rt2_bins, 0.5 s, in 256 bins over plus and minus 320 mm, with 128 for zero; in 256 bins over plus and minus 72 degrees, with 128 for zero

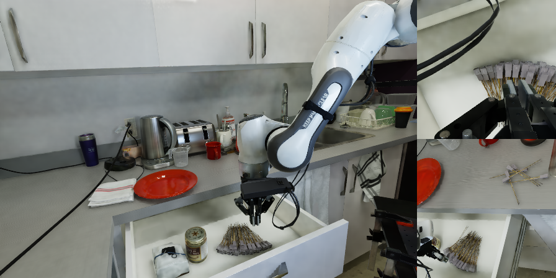R 553 152 -47, -3 0 -100, 81 58 -2, 10. Camera 368 707 383, 51 -83 -24, -86 -51 -7

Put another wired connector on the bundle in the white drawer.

0 129 127 111 128 128 127 255
